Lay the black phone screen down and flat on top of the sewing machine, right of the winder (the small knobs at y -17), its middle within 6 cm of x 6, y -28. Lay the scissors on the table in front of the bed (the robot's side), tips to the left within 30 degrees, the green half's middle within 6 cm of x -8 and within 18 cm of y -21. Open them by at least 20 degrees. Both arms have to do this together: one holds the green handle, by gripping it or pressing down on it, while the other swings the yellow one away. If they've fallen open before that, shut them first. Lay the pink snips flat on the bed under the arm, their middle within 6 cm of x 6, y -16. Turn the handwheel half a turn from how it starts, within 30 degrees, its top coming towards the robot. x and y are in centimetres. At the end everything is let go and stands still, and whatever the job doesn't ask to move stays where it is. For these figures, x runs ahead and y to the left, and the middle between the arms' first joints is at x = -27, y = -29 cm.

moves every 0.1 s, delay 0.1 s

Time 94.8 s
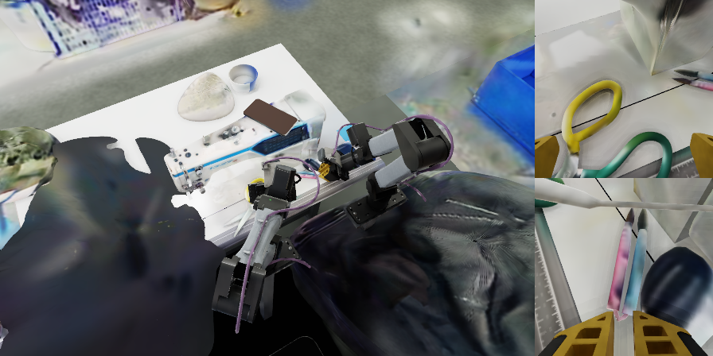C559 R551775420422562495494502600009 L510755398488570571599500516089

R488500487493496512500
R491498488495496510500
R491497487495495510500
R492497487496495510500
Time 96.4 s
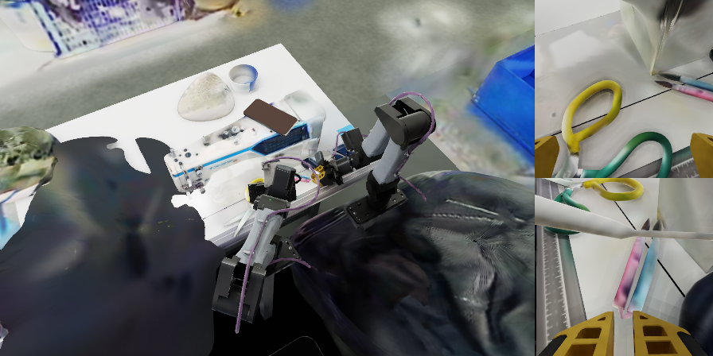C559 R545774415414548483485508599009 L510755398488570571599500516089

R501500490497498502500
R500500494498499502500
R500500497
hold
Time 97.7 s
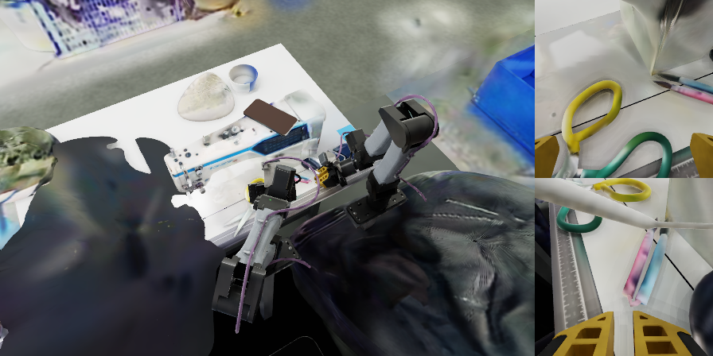C559 R549771415413547485485504599009 L510755398488570571599500516089

R536482504507498483500
R533481503500504481500
R527479502494510481500
R522476503491515482500 L502502504503496501500
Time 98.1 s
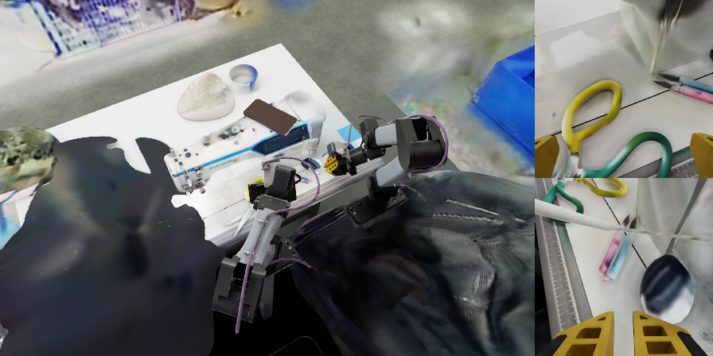C559 R557764421418557494490495599009 L510755398488570571599500516089

R521473508490520483500 L503503508506492503500
R521470511489524485500 L508506510507491503500
R521467512490527485500 L510512508506490503500
R521465510490528486505 L511514506507489502500
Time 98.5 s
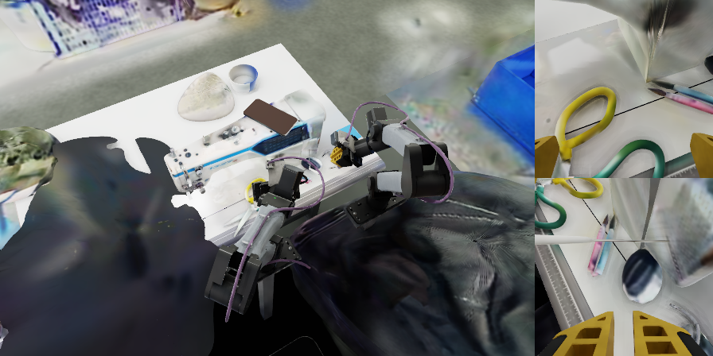C559 R561754426425565507508498600009 L513756400484566573598503519089

R521464510491529487505 L512513506508489502500
R521463508491530489508 L513512507509490501500
R522463508492531489505 L513511508510490500500
R522461507493532490507 L515510508510490499500
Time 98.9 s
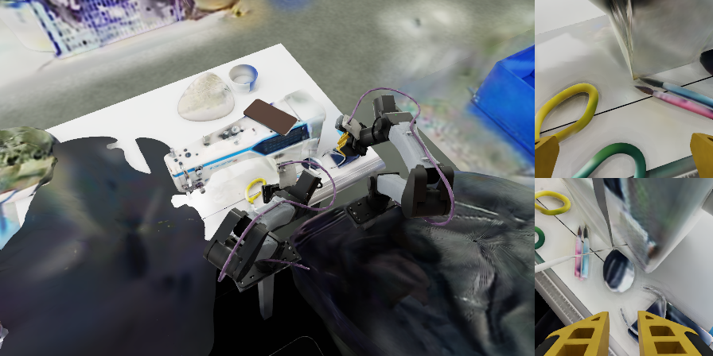C559 R565741430433571522532500595018 L520762402478564574597507524089

R523460508494533490505 L517509509510491498500
R524460508495534492507 L519508513510491498500
R524460509496534493505 L521504518511491497500
R521473506497526494500 L516497517510493496500
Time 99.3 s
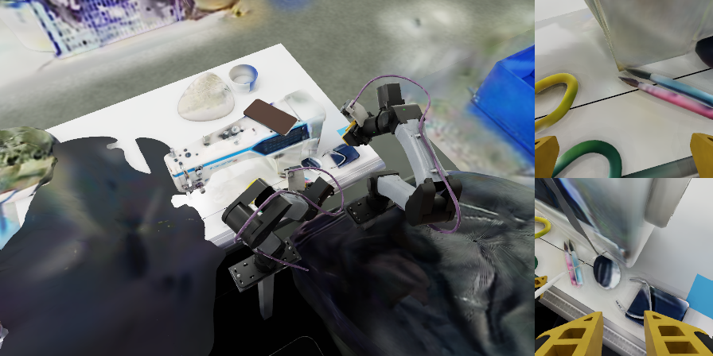C559 R568729433444575535556503583026 L526768404473560575596508529089

R520474506499524495505 L515496519510492496500
R519475505500522495505 L512498520509492496500
R518471505502521495500 L512502519507493498500
R517472506504519496505 L509502517506494498500
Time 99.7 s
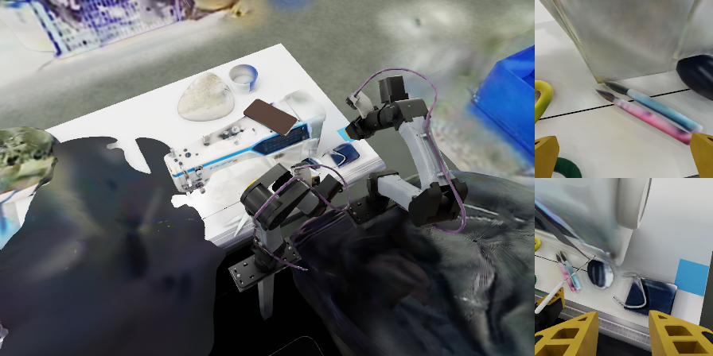C559 R570722434451577542568504573031 L531768410471556577594502534089

R517478506504517496505 L506501516505494498500
R516482505503515496500 L504501515504494498500
R514482505504513496500 L502502512503495499500
R513481505504512496500 L499502510503495500500
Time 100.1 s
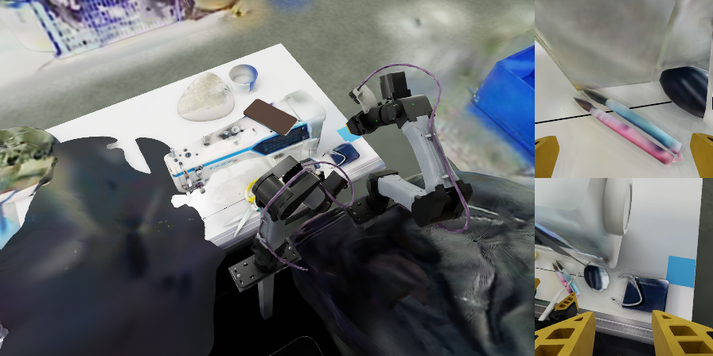C559 R572718434456577546575504566036 L534769414471555579593498536089

R513482506504511497500 L497503510502494501500
R514483506504511497500 L497503510502494501500
R513484506504510496500 L498503510502495500500
R512486506504509496500 L496503506501496501500
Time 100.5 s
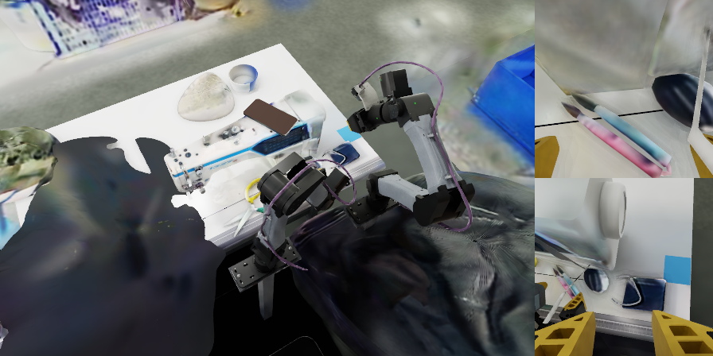C559 R572716434458577548578505562036 L536769416470554579592496539089

R512488506505508496500 L494503504501496501500
R511489505505507496500 L494502502501496502500
R511489504505506496500 L494502502501497502500
R511489504505506496500 L494502502501497502500
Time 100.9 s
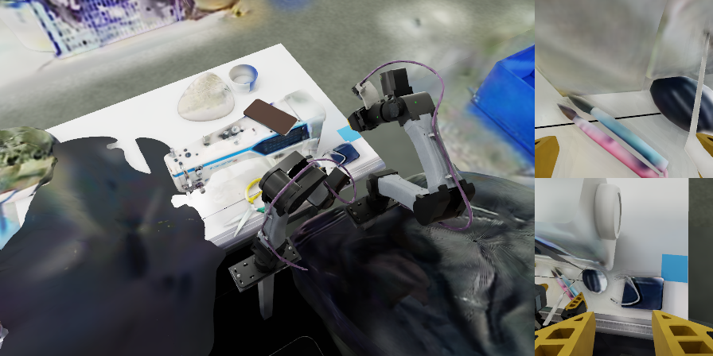C559 R573715435459577548579505561036 L536769417469554579592495539089

R511489504505506496500 L494502502500497502500
R509490504504505497500 L495501502500497502500
R507494503503504498500 L496500501
R505497501502502498500 L497499501
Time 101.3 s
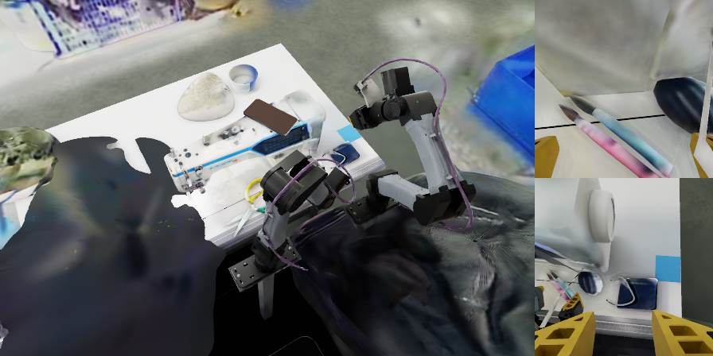C559 R575713436463577552582501558036 L535770417467553578591496541089

R503499500 L497499500
L498499500
L498499500
hold
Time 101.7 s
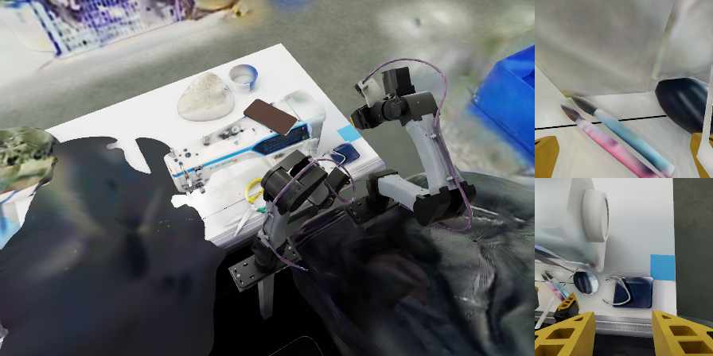C559 R575713436464577553582500557036 L534770417467553578591497541089

hold
hold
hold
hold
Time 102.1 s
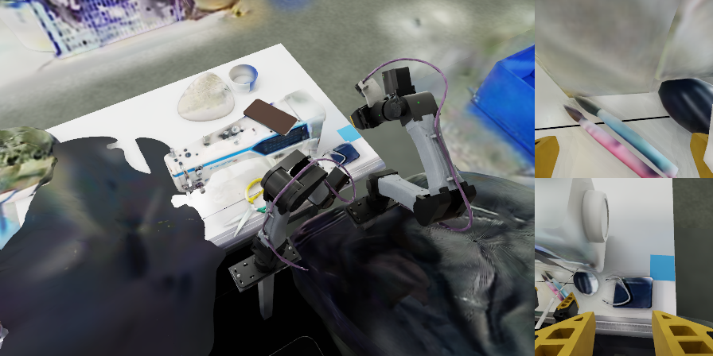C559 R575713436464577553582500557036 L534770417466553578591497542089

L501502501
L500505501499500501500
L500507500
L501509500498501502500
L502510498497502502500
L502511497496502502500
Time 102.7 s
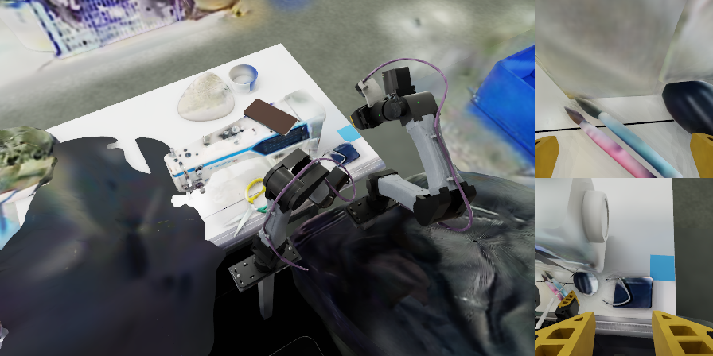C559 R575713436464577553582500557036 L533771418463553577590499544089

L502511496496502502500
L502510496496502502500
L501510495496502502500
L501510495496503502500
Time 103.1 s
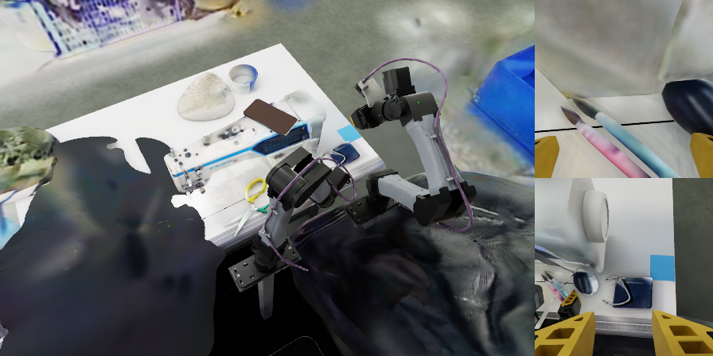C559 R575713436464577553582500557036 L533772418462552576590500544089

L500511493496503502500
L499511492496503501500
L499511489496503501487
L498512486496502501487
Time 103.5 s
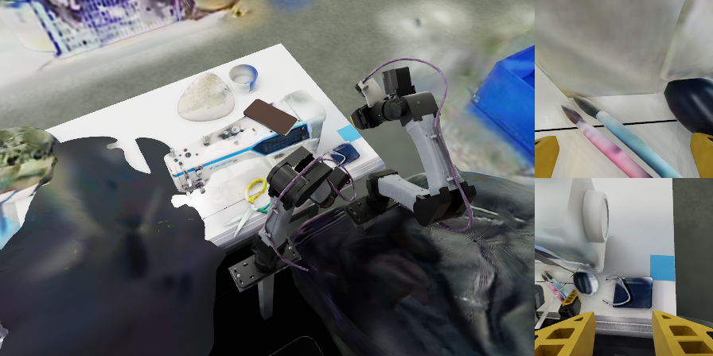C559 R575713436464577553582500557036 L533772418462552576589500545083

L497512483496501501484
L495512479495500501490
L493513476494499502485
L493513473493498503490
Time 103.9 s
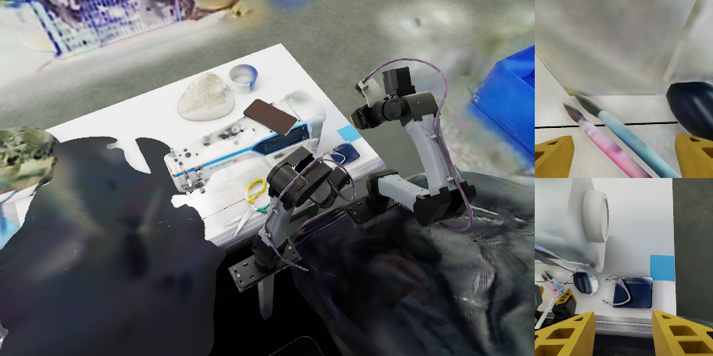C559 R575713436464577553582500557036 L533773417461552576588496548062

L492512471493497503485
L492511472494496503490
L493510476493498504495
L494509477493499504485
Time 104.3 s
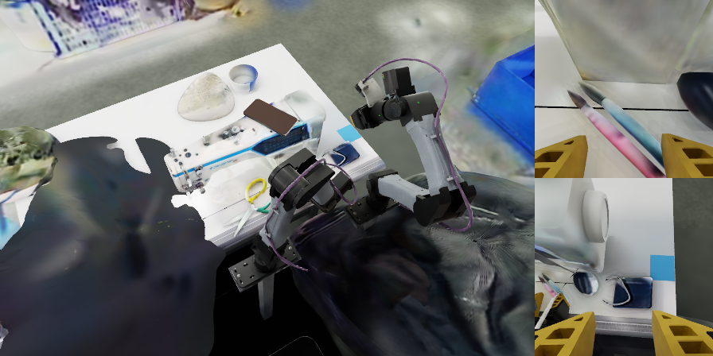C559 R575713436464577553582500557036 L533773413457552574584494553044

L495508478492499504485
L495508478492499504493
L496507479493499504488
L497506479493500505488
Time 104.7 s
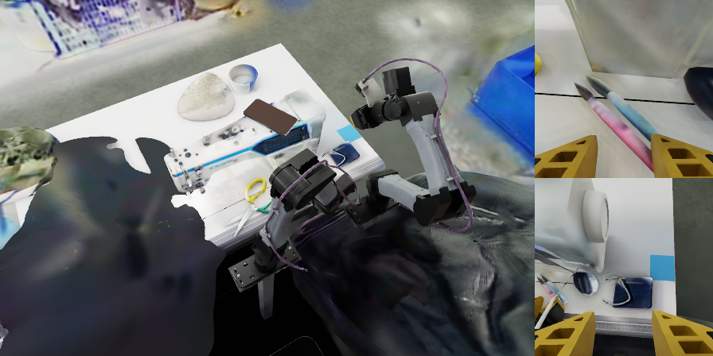C559 R575713436464577553582500557036 L533773411455553572582493556028

L496507481493501505482
L495507484493502506488
L493508486493502506494
L494507487493503506500
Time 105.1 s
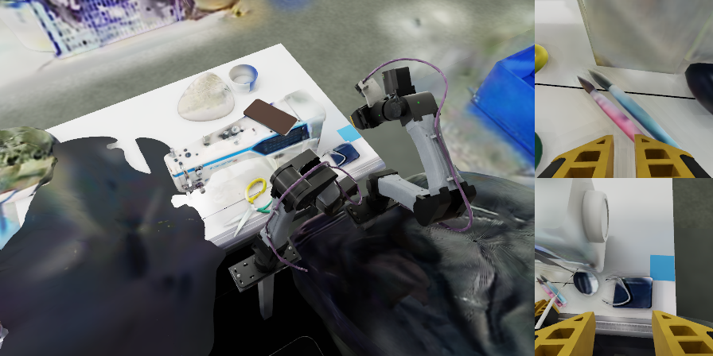C559 R575713436464577553582499557036 L533773409455554571582493557010

L495507487493503506500
L495507487493503506500
L495507489494503505500
L496506491495502504500
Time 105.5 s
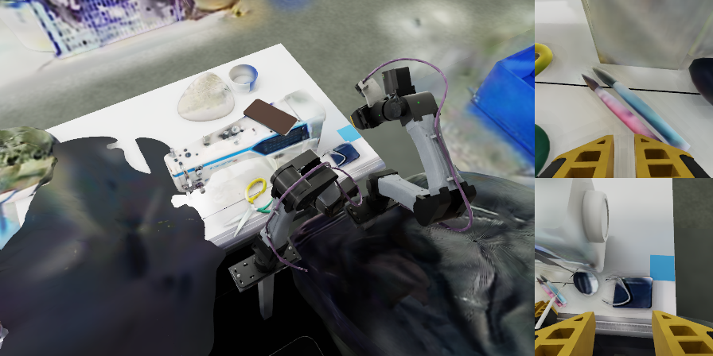C559 R575713436464577553582499557036 L533773408454554570583497556010

L496506493496501502500
L496506494497501502500
L497505496
L497504497
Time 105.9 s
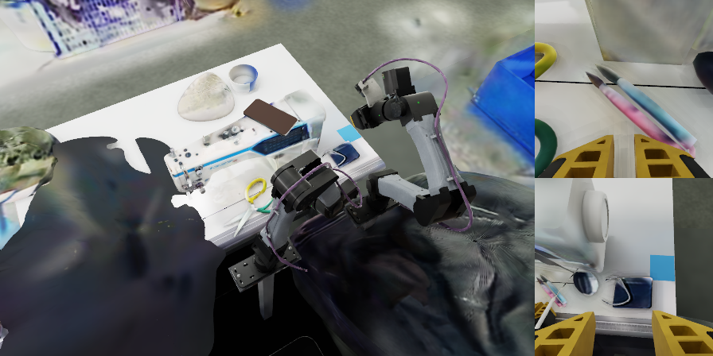C559 R575713436464577553582499557036 L532774407453555570583500556010

L499503498
L500501499
hold
hold
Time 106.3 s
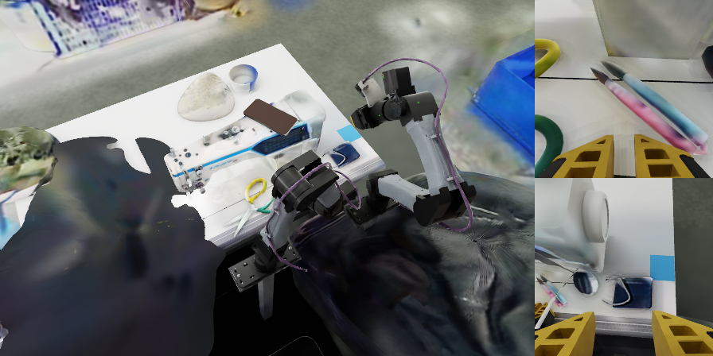C559 R575713436464577553582499557036 L532775406453555569583501556010

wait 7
L502495502
L503490504
L502487505500499500520
L501484507499499499520
L502483515500498497535
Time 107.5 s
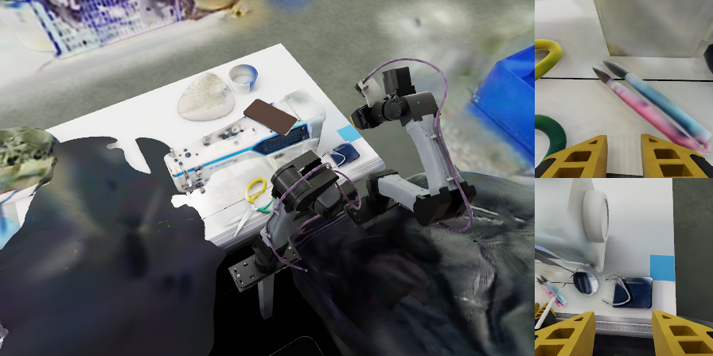C559 R575713436464577553582499557036 L531774406453556568583503555029

L504485521500498496525
L502490525500497497533
L503494526499497496521
L505498522498498495510
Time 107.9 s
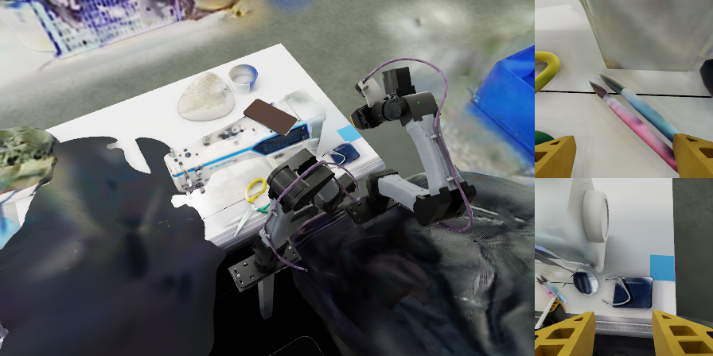C559 R575713436464577553582499557036 L530772410452558566582504557075

L506501518498499494500
L507505514497499494500
L507506512496499493500
L507506512496499492500
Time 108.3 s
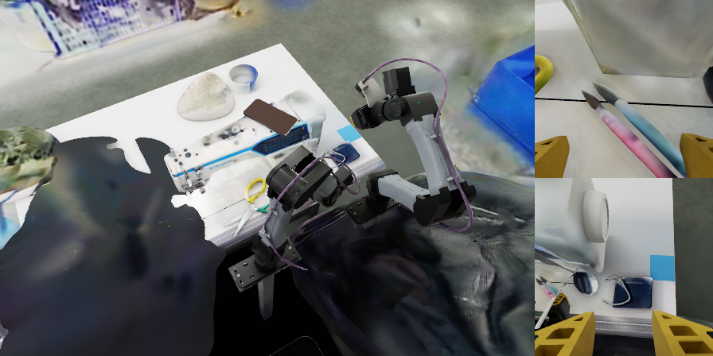C559 R575713436464577553582499557036 L530773412452562563582505558075

L506507511496500492500
L506507509496500493500
L506507508497500494500
L507506506497500495487
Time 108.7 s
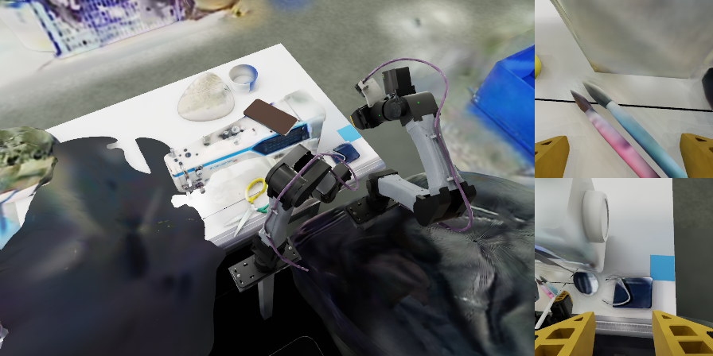C559 R575713436464577553582499557036 L530775413455565561581502558075

L506506506497500496487
L505505506497500496481
L504503506498499497488
L504503503498499497487
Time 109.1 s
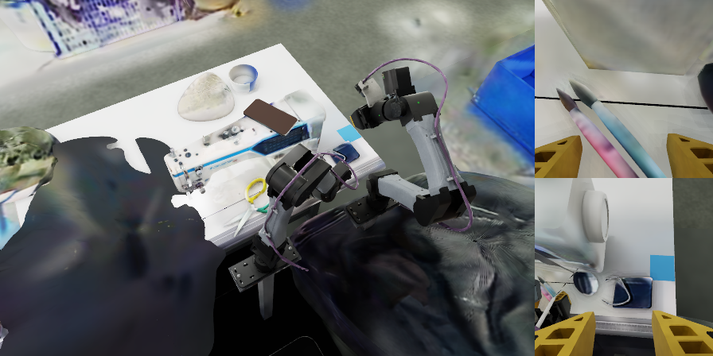C559 R575713436464577553582499557036 L532775414457567560582501557050

L503502501499499498492
L502502498500499498489
L501502495500499498493
L501502495
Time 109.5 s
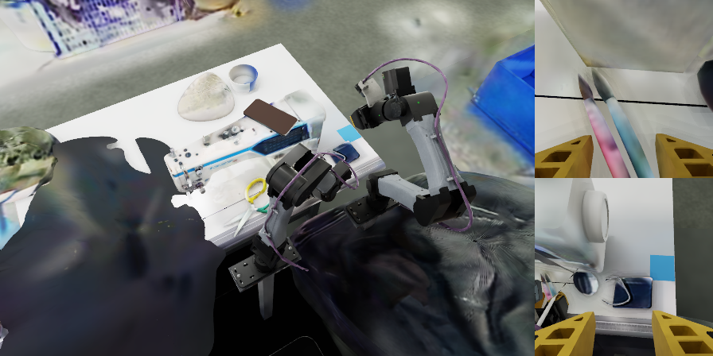C559 R575713436464577553582499557036 L532776414457568560582501557037

L498502493501498499493
L498501490502499500493
L497501490
L496501491
